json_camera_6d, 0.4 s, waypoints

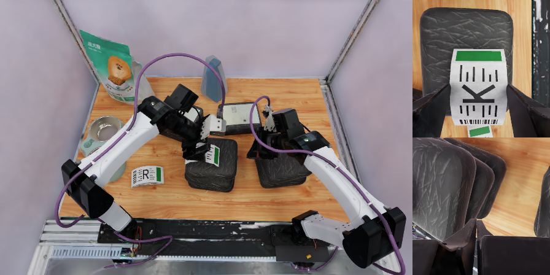R 152 56 854, -50 4 86, 86 12 49, 0. L -5 39 807, 69 45 57, -9 83 -56, 69. Camera 947, -1 -51 -86
{"right": {"position": [0.152, 0.056, 0.854], "rotation": [0.086, -0.992, 0.094, 0.861, 0.122, 0.495], "gripper": 0.000}, "left": {"position": [-0.005, 0.039, 0.807], "rotation": [0.720, -0.333, -0.609, -0.089, 0.826, -0.557], "gripper": 0.069}}

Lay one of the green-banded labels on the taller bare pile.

{"right": {"position": [0.152, 0.056, 0.854], "rotation": [0.087, -0.992, 0.088, 0.867, 0.119, 0.484], "gripper": 0.000}, "left": {"position": [0.018, 0.024, 0.807], "rotation": [0.703, -0.332, -0.629, -0.063, 0.852, -0.520], "gripper": 0.050}}
